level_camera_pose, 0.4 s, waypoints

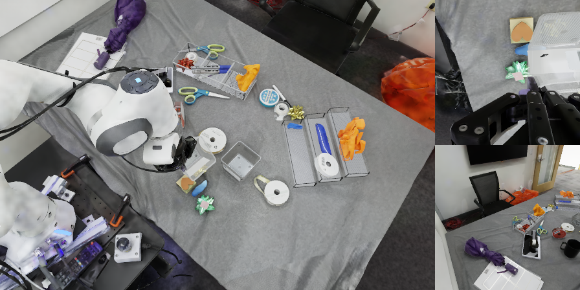R -100 782 328, 13 99 -8, 75 -4 66, 3. Camera 985, 0 89 45, 100 0 0
R475695332513599492575496566003

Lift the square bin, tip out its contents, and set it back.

R492692336549578462571490570000
